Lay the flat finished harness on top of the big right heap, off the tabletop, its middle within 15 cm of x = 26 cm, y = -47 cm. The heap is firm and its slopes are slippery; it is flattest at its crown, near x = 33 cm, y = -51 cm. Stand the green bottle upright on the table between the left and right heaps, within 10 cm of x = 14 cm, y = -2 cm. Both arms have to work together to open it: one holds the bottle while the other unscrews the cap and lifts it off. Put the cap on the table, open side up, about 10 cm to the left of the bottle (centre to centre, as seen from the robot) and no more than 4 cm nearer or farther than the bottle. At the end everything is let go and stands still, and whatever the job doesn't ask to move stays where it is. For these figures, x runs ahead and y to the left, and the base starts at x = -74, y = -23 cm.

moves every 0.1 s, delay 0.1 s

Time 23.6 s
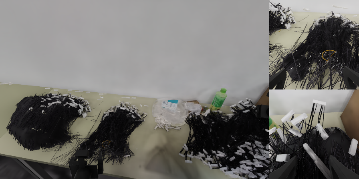C538 R674642377516569571597500477049e655602231 L447653323498532595600501501087e453647163 E500538

hold
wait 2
R499486497
R499472493
R491465494502502499540
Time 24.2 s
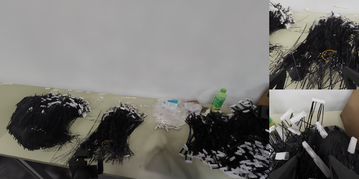C538 R673639376516569570597501477049e656601229 L447653323498532595600501501087e453647163 E500538

R485467496505503497540
R468485500507503498526e502500492
R459505502508504498506e495510495
R461508503507504497500
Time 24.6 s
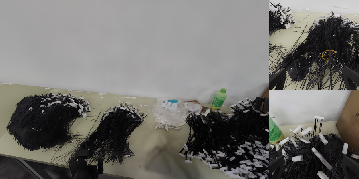C538 R668628376524562575596499471089e657600227 L447653323498532595600501501087e453647163 E500538

R461502505509505498500
R460500507510506498500
R459500507510505498500
R459504508509505498500
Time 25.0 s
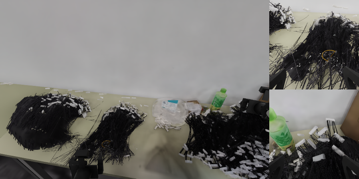C538 R654629378533551579593498462089e651609227 L447653323498532595600501501087e453647163 E500538

R460504509510506498500
R463501510510505498500e468534510
R468506516509505498500e463535515
R473514520508507499500
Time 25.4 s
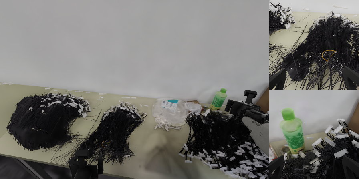C538 R640631381542538582589498455089e641620231 L447653323499532595600501501087e453647163 E500538

R475517520506507499500
R484508513504504500500
R491504512503503500500e474517510
R498503513504504499500e473516510
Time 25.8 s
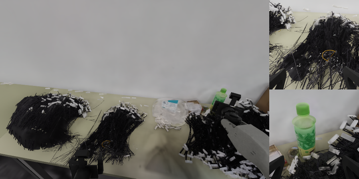C538 R632638386549532581586499449089e629629237 L447653323498532595600501501087e453647163 E500538

R493510513503503500500
R486514510501501501500
R493506508502502500500e478511507
R498502507502502499500e477512506
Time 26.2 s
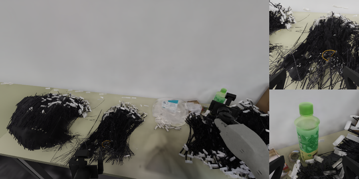C538 R631641390552528580584499446089e622634240 L447653323498532595600501501087e453647163 E500538

R495503507502502501500
R490509506
R494506506501501500500
R497501506e482508505
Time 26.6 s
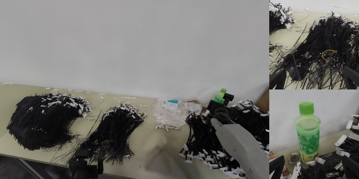C538 R629643393555527579582500443089e615637242 L447653323498532595600501501087e453647163 E500538

R498498504e484507503
R495501501
R494503501
hold
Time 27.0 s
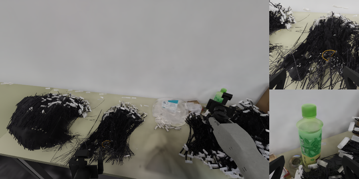C538 R629642394555525579582500443089e612638244 L447653323498532595600501501087e453647163 E500538

hold
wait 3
R506508511
R512515522
R514515523
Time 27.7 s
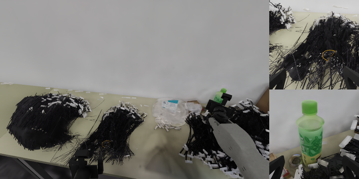C538 R632648397555527579582500443089e610638246 L447653323498532595600501501087e453647163 E500538

R512509525e483496524
R511508526e482496525
R506509519
R504506516
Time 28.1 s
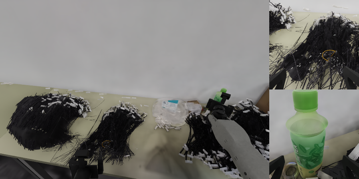C538 R637651405555526579582500443089e607636253 L447653323499532595600501501087e453647163 E500538

R507502515
R510502515
R505498510
R502498508
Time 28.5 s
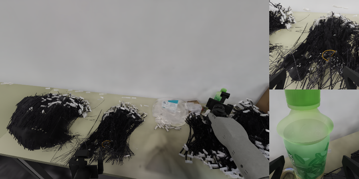C538 R640654410555527579582500443089e605634258 L447653323498532595600501501087e453647163 E500538

R502500508
R503503508
R503500508
R502499508
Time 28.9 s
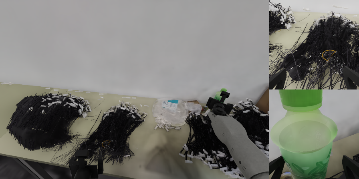C538 R642655412555527579582500443089e605633261 L447653323499532595600501501087e453647163 E500538

R502499508
R502500507
R500499504501501499460
R499498502501501499460
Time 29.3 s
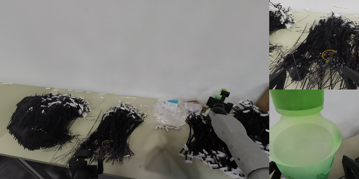C538 R643655415555526579582500443082e604631264 L447653323499532595600501501087e453647163 E500538

R497498501501500500460
R499499501500500500460
R500499500500500500460
R500499500500500500460
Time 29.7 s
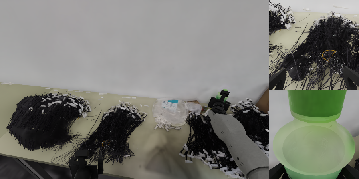C538 R643655415556525579582500442062e604631264 L447653323498532595600501501087e452647163 E500538

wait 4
R499482500500498500490 L505495503503505506500
R498464499500495500490 L509490507505510512500
R495452499502493500490 L512488508506512516500
R500443498504494498490 L509487509506512516500
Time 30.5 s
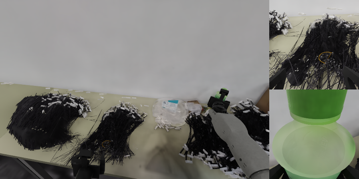C538 R639649414550529582585500448062e607631261 L450650324504528596599515492087e445646164 E500538

R497447496503493498490 L511486510506512515500
R490455494503491499490 L511486510506512515500
R483469491503488499490 L511486510507512515500
R479479488502487499490 L511487509507512515500
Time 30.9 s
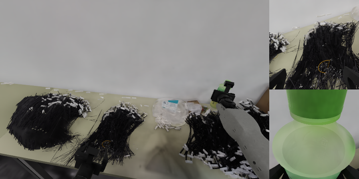C538 R636635412541528587590500457062e613631257 L454646327513522597592533480087e432645168 E500538

R476488484501486499490e513504477 L511488509506512515500
R473491483502486499490e512505477 L511487509506512515500
R470492483503486499490 L511486509507512516500
R469492483502486499490 L511486509507512516500
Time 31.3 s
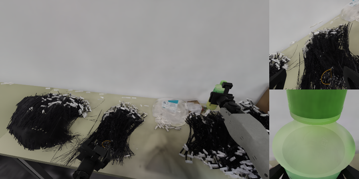C538 R622634406520528594598500480062e619632247 L460641331527517595577556469087e417643175 E500538

R471490484502486500490 L511487509506513515500
R472488484502486500490 L511487510506512515500
R472488484503486499490 L511487509507512516500
R471489484503486499490 L513488508507512515500
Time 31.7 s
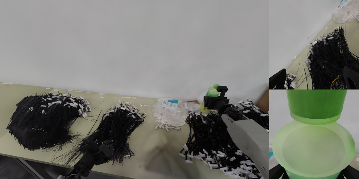C538 R610634400502529596600501498062e624632241 L464637334538516591560571463087e406640183 E500538

R471490484503486500490 L512489508506512515500
R471489484503486500490 L512489509506512515500
R471488484503486500490 L511489508510511514473
R471488484503486500490e507497492 L511489508513510512473
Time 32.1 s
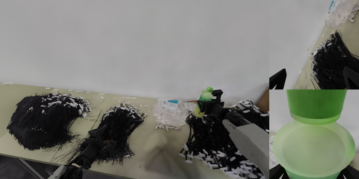C538 R597635393482529594598501519062e629630236 L470633336549516586537585463081e396636192 E500538

R471488484503486500490e506498493 L511493506513509511485
R471490484503486500490 L512494506513510511500
R471492484503486500490 L511492506514510511500
R473491484503486500490 L510491507514509511500
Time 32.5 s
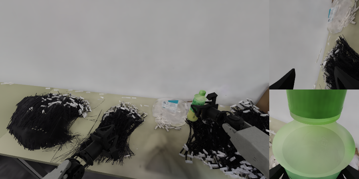C538 R584636385462529588592501539062e632629232 L476631338559509580518595476060e392633199 E500538

R475490484503486501490 L512492506513509511500
R476490485503486501490 L513494506513510511500
R480491487503486500490 L512493506514510511500
R483492489503486500490 L511493507514509511500
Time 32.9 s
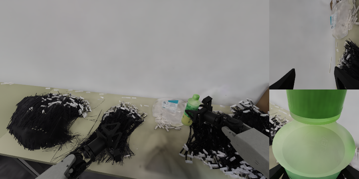C538 R573637378445529578582501557062e635627231 L481628340568504573500600494060e389632206 E500538

R486489492504486501490 L512493506513509511500
R488488493504487501490 L513494506513509511500
R487490492503487501490 L512493506514509511500
R485491491503486501490 L512494506514510511500
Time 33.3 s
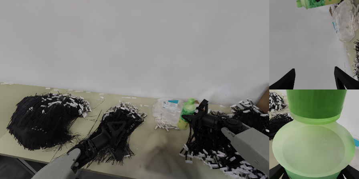C538 R566639372430529565568502573062e637624233 L487627341577502564485598514060e388630214 E500538

R485492491503486501490 L512495506513510511500
R486491492503486501490 L512495506513509511500
R486490492504486501490 L513495506514509509500
R486491492504487501490e495500511 L514496505515509508500
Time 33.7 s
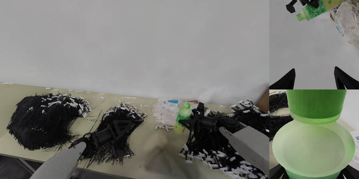C538 R558642365416529546549501587062e637623236 L493626343586503552474588538060e388629223 E500538

R486492491503487501490e494501511 L514497506516508506500
R484493491502486502490 L515496506517509504500
R481493490502485502490 L517497506517509503500
R483492492503486502490 L517497507517508503500
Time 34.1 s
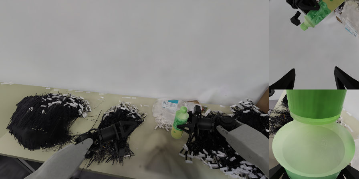C538 R552644358408529528529502596062e636622240 L499626343592500540473574562060e389629231 E500538

R484491492503487502490 L516496507517508503500
R484493492502486502490 L516497507517508503500
R483494491502486502490 L517497507517508503500
R483494492502486502490 L518498506517508503500
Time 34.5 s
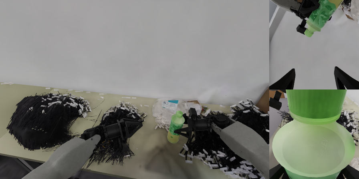C538 R546646353405529508509502600062e633623245 L506627345596496528479556580060e393629239 E500538

R484496492502487503490 L518498506517508503500
R486499494502488503490 L517497506517508503500
R488504495502490502490 L517497506518508503500
R490508495502491502490 L518497506518509503500
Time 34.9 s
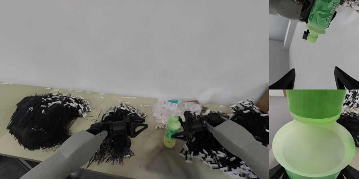C538 R541650348405528491491502600062e628624250 L512627346599496515487533594060e398628248 E500538

R492508497502494502490 L518498506517509503500e504484533
R494508499501495502490 L519497506517508502500e502480535
R496504501501497502490 L516496507519509503500e503479535
R497504502 L513494510520509504500
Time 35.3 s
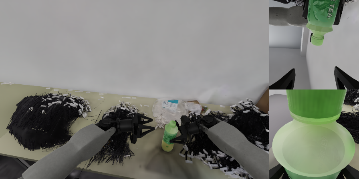C538 R540655346405527484483501599062e625625253 L521630345600498500500510599060e401624258 E500538

R497503502 L507492510512504502500
R497501500 L506494504504501500500e502494509
R498501500 L504499498e499496503
L501502498
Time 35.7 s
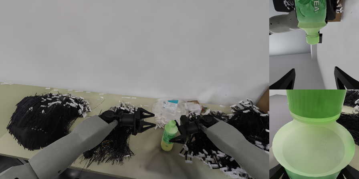C538 R539655346405526484483500599062e624625253 L523628348600500496504499600060e402621264 E500538

L500498501
hold
hold
hold
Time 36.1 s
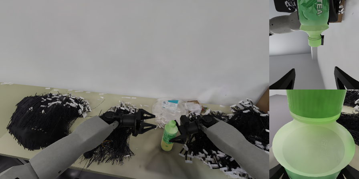C538 R539655347405526484483500599062e624625253 L522628348600500497503499600060e402621264 E500538

hold
hold
hold
L515501499499500500490
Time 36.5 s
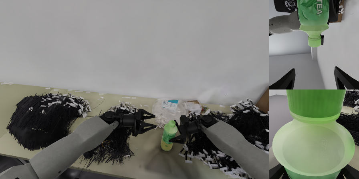C538 R539655347405526484483499599062e624626253 L522628348600500497503499600060e403621265 E500538

L530502499499500500490
L527502497500501500493e508492516
L529501495e506488520
L523495502
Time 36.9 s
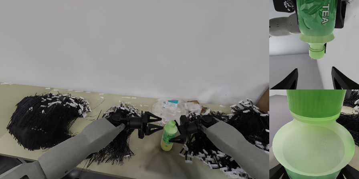C538 R539655347405526484483499599062e624626253 L532631346600500496504501600051e405621268 E500538

L518492508
L518498502e505488516
L518501498e503485517
L513499499
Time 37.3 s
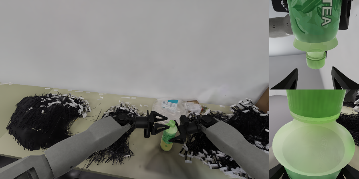C538 R539655347405526484483499599062e624626253 L539631346600500497503500600051e407618273 E500538

L505491507
L506495503
L508500500e501487512
L509500500e501485514
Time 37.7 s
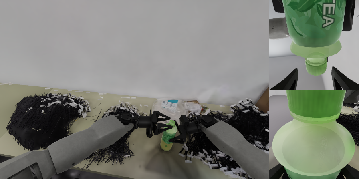C538 R539655347405526484483499599062e624626253 L542631347600499497503500600051e408615276 E500538

L507497501
L507492505
L506498502
L505499500500501499460e501493506
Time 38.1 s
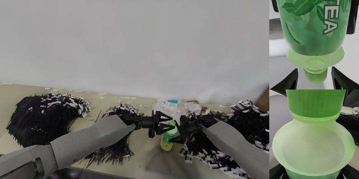C538 R539655347405526484483499599062e624626253 L544630347600500497503499600051e408612279 E500538

L502500499500500500460e499493505
L500500500500500501463
L500501499500501501470
L501500499500501501470
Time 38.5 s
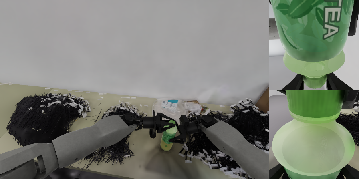C538 R539655347405526484483499599062e624626253 L545630348600499498502500600031e409611280 E500538

L500501499500501501470
L499501498
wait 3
R500499501500502500490 L500500500500493500490
R500499501500504500490 L500500501500485500490
R500500501500506500490 L500498500500480499490
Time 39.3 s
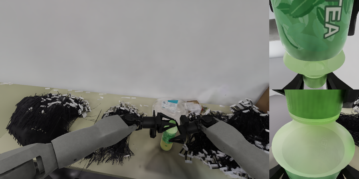C538 R539655348404526487486499599062e624626253 L546630349600501507493498600031e407611279 E500538

R499500498499505501490 L499500497499481498490
R500500497499505501490 L499500497499482498490e489501490
R500500497499505500490 L499500498499482498490e491499493
R500500497499505500490 L500500497499482499490
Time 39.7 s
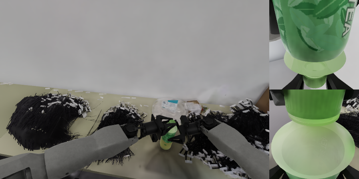C538 R538655348404526493493498600062e626626250 L545630349595499532468499595031e403613274 E500538

R500500497499505500490 L500498498499482499490
R500500497499505501490 L500499497499482498490
R500501497499505501490 L500500497499482499490e503504499
R500500497499505501490 L499501499499481499490e505501503
